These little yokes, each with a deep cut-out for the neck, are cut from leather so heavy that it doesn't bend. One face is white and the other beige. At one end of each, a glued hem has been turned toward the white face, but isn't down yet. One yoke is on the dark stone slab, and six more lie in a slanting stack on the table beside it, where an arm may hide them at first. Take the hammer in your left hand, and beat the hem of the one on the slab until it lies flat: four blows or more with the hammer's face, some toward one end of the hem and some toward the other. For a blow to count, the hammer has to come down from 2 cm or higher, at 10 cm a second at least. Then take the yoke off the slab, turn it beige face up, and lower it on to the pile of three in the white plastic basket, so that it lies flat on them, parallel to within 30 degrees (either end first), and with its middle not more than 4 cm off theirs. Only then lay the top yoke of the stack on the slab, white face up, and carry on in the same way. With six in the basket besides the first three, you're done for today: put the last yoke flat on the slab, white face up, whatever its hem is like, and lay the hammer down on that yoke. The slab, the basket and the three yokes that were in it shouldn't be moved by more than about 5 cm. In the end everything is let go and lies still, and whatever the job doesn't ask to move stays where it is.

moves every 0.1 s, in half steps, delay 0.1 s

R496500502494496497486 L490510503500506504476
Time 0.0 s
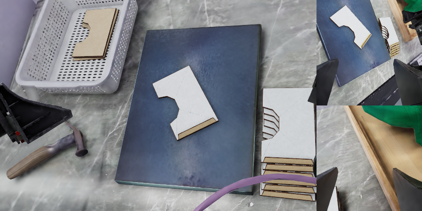C557 R550647336544512589589508455086 L422613323574531559563437454086

R493500504486490492486 L479522507501512511476
R486500508478482485490 L462540509500522521482
R482490512472476479500 L455548509504534528500
R479486520468472474500 L452546503507544530500
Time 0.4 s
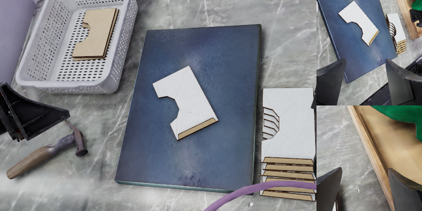C557 R548650335540519590592500460073 L416621327572540556567440456062

R477486521464470472500 L453536501513552532500
R478494519460468472500 L453536498515554533500
R478500514457468471500 L452536496517556532500
R477500512457466471500 L451540497515556531500
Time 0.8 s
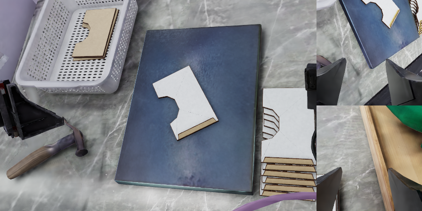C557 R545649338530531590595483475073 L406631330573554541567451445062

R476496511457466471500 L447542499515554531500
R476494511460466472500 L446542502513552532500
R474492512460464472500 L441544505514550534500
R474496512462462475500 L439546508512548534500
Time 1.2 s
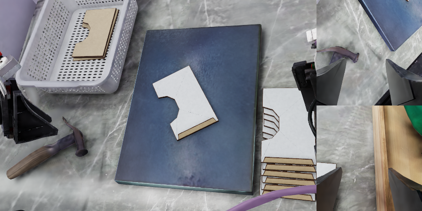C557 R543649339522545587594468493073 L398640331572565525560462429062

R469500510461458478500 L435548510510548535500
R466500509463452482500 L433548511508546536500
R465498510466450484500 L432548514508546536500
R466494512467448486500 L450528509507534526500
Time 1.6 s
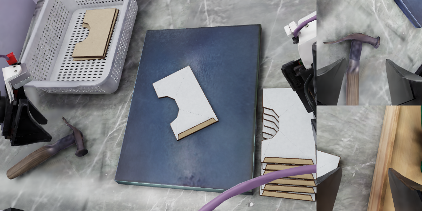C557 R539650340510560580590460519073 L389650333563576513549473417062

R466496512468448488500 L470510503504522516500
R466494512468446488500 L486494499504512507500
R469494510469448489500 L493486499503506501500
R470494507469448489500 L497484499
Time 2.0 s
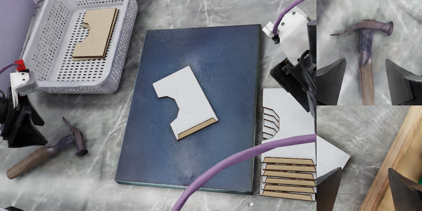C557 R534651342496572569580461546073 L385653334558581509543478413062

R472494506467448490500 L500484500
R471494505467448490500 L502486499
R470494503467448490500 L504490498
R468494499468448495500 L504496495
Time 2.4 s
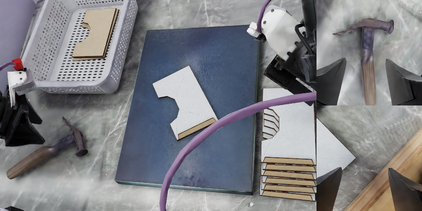C557 R531651344486582555565466568073 L385652334558581509542479412062

R467496498469446497500 L504498498
R465494499471446505500
R461496496473444508500 L504498503
R459494495474444514500 L504498503
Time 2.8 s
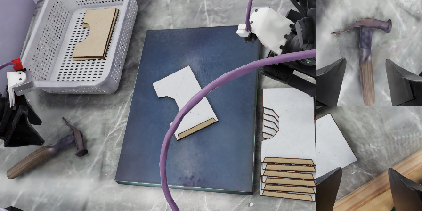C557 R528651346476589539547476585073 L385652333559581508542478412062

R456492494474442519500 L504498503
R458492493475446521500
R462492489477452521500
R466492484479458520500
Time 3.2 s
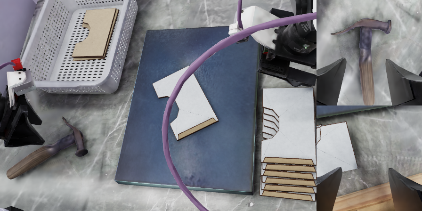C557 R523651348464591521525488596073 L385651334559580508542478412062

R471490484481462519500
R471486488481464519500
R471486488481464519500
R476488486484472516500
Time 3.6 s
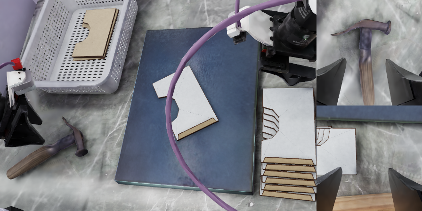C557 R520652349456590508509495600073 L385651334559580508542478412062

R481488478487482514500
R485486476491490512500
R488484482492494511500
R489484488494496510500
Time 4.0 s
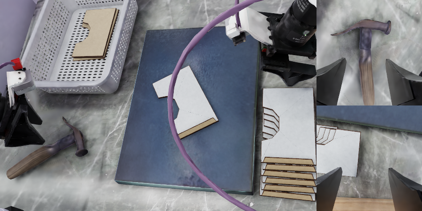C557 R519652348454589501502499600073 L385651334559580508542478412062

R491484491496498509500
R492486493497498506500
R496494493496500505500
R498498496
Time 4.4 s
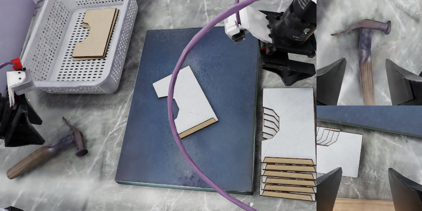C557 R518650347451587500500500600073 L385651334559580508542478412062

hold
hold
hold
hold
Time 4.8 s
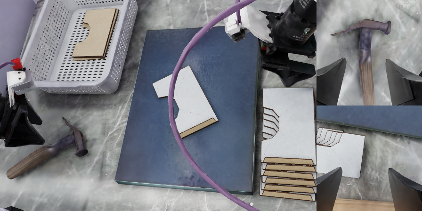C557 R517650347450587499501502600073 L385651334559580508542478412062

hold
L496520497500498500500
L494538494500494500500
L496560489498492501500
L497572481497492499500
L499568485498494501500
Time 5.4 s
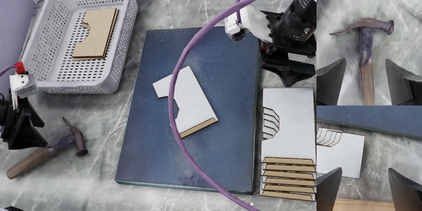C557 R517650347450587499501501600073 L385657332559580509544477413062

L496550493
L497546495
L499542494
L500544487
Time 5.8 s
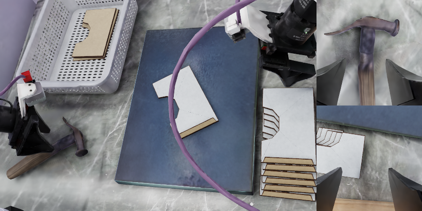C557 R517650347450587499501501600073 L385662332559580512546479413062

L501540486
L501538486
L501536486
L502536483
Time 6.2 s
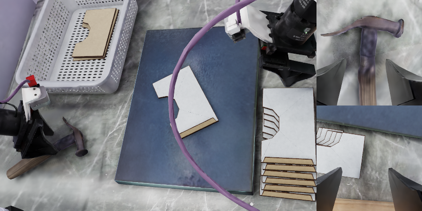C557 R517650347450587499501501600073 L385666332559580512546479414062

L502534483
L502528483
L501522486
L501518486
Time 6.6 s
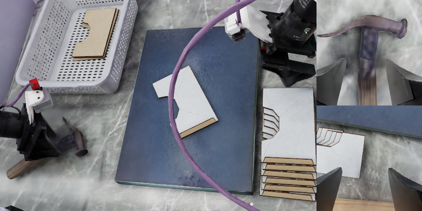C557 R517650347450587499501501600073 L385668332559580513546480414062

L502518483495500498500
L502516483493500499500
L502516483493500499500
L500514484
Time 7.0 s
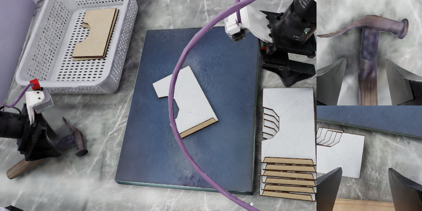C557 R517650347450587499501501600073 L385669331559580512546479414062

L500510488
L499504494
L499504494
L499504494
L499504494
L499504494
L499504494
L499504494
L499504494
L499504494
L499504494
L500508496498500501460
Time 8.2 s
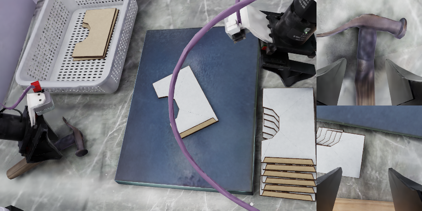C557 R518650347451587499501501600073 L385670331559580511546478414061

L501514497498500501460
L501512497498500501460
L501508497496500502470
L501508497496500502470
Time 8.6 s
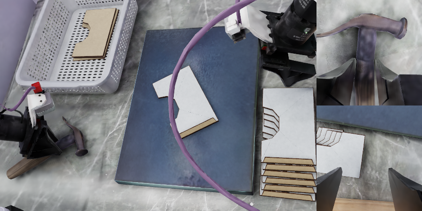C557 R518650347451587499501501600073 L385670331559579512546478414030

L501508497496500502470
L499488498500500504490
L499468498505500504490
L506436499516500509490
L513404502529500516490
L547392502540502519490
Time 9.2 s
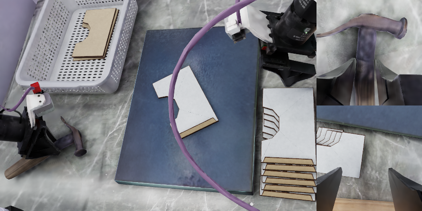C557 R518650347451587499501501600073 L385666331556581517547485413030

L578400501545504519490
L596430496540502515490
L591448505537496514490
L578454521539490513490
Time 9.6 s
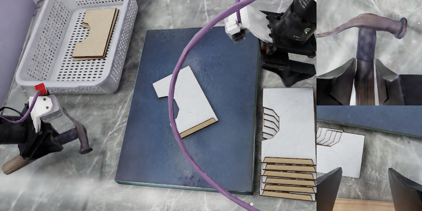C557 R518650347451587499501501600073 L399656326550582527540506409030

L576450536543486513490
L578442542549486510490
L578438547552484508490
L581432549556484506490
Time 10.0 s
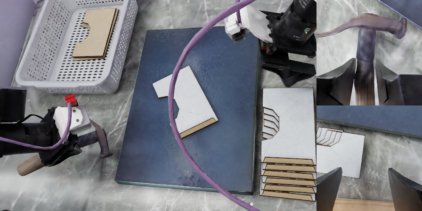C557 R518650347451587499501501600073 L411654323543583535535520409030

L585428552557484505490
L586424553557484501490
L589420554559482500490
L596412555560482497490
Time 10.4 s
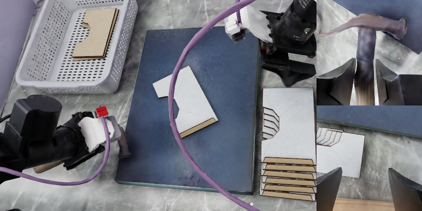C557 R518650347451587499501501600073 L422654322536581546528537412030

L601400556562484493490
L583398557555484484490
L588390557555484479490
L594390551556486481490
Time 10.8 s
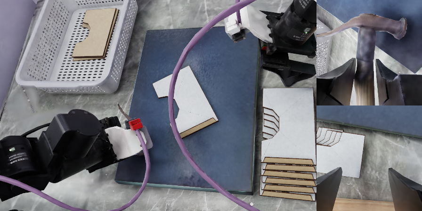C557 R518650347451587499501501600073 L431652324530576558524553418030

L611390544558490485490
L594398540549492480490
L592394539550488479490
L595390537554488482490
